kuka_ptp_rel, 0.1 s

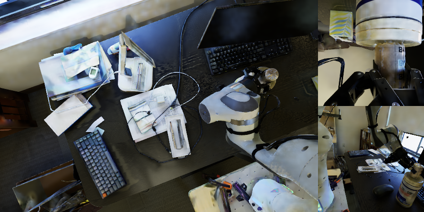R joints 23 14 -12 -133 -72 107 146, 500 -136 248, 9 -93 -36, 100 10 -1, 42. Camera 498 333 1048, 8 -3 -100, -39 -92 0

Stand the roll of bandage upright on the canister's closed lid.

PTP_REL {A1 -0.09, A2 0.00, A3 0.08, A4 -0.01, A5 0.01, A6 0.00, A7 0.00}
GRIP(1.2)
